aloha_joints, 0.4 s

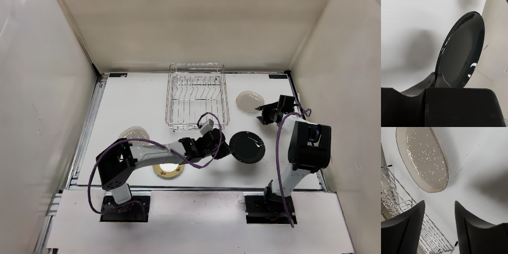R joints -11 100 54 0 -12 68, 434 -324 66, 70 7 -71, -68 -24 -69, 40. L joints -65 98 65 -5 -11 -83, 196 -141 139, 48 -62 -62, 16 -63 76, 5. Camera -168 19 952, 51 1 -86, 0 -100 -1
[-1.137, 1.718, 1.139, -0.094, -0.186, -1.454, 0.06, -0.196, 1.753, 0.936, 0.002, -0.217, 1.181, 0.47]

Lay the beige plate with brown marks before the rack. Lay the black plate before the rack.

[-1.143, 1.839, 0.995, 0.161, -0.195, -1.449, 0.00, -0.198, 1.760, 0.948, 0.001, -0.189, 1.180, 0.48]
